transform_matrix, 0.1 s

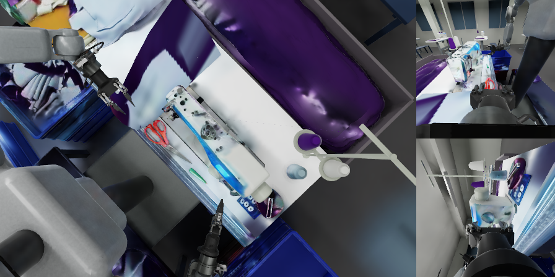R 298 -281 118, 85 53 2, 3 -1 -100, 82. L 287 207 149, -4 -86 -51, -100 4 0, 45. Camera 390 -113 1280, 3 4 -100, 73 -69 0
right matrix: 0.530 0.026 0.847 0.298 -0.848 -0.006 0.531 -0.281 0.019 -1.000 0.019 0.118; gripper: 0.082
left matrix: -0.021 -0.999 -0.037 0.287 -0.505 0.042 -0.862 0.207 0.863 0.001 -0.505 0.149; gripper: 0.045

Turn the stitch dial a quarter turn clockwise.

right matrix: 0.530 0.023 0.848 0.296 -0.848 -0.008 0.530 -0.283 0.019 -1.000 0.015 0.118
left matrix: -0.020 -0.999 -0.037 0.287 -0.505 0.042 -0.862 0.207 0.863 0.001 -0.506 0.149
